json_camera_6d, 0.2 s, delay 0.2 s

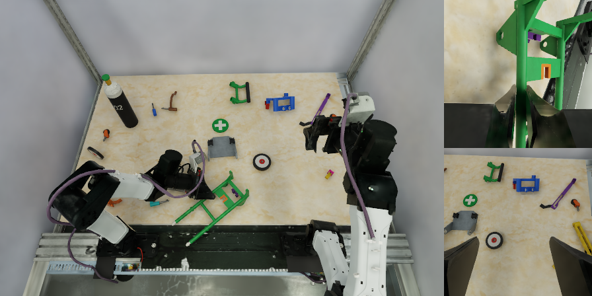R 273 -54 729, -16 -65 74, 99 -9 13, 88. L -36 163 955, 90 15 40, 38 15 -91, 12. Camera 946, -4 -49 -87
{"right": {"position": [0.273, -0.054, 0.729], "rotation": [0.017, -0.752, -0.659, 0.987, -0.092, 0.130], "gripper": 0.088}, "left": {"position": [-0.036, 0.163, 0.955], "rotation": [0.198, -0.977, -0.080, 0.381, 0.152, -0.912], "gripper": 0.012}}

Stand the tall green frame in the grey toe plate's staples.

{"right": {"position": [0.273, -0.054, 0.729], "rotation": [0.017, -0.752, -0.659, 0.987, -0.092, 0.130], "gripper": 0.088}, "left": {"position": [-0.037, 0.151, 0.932], "rotation": [0.196, -0.978, -0.076, 0.381, 0.147, -0.913], "gripper": 0.000}}
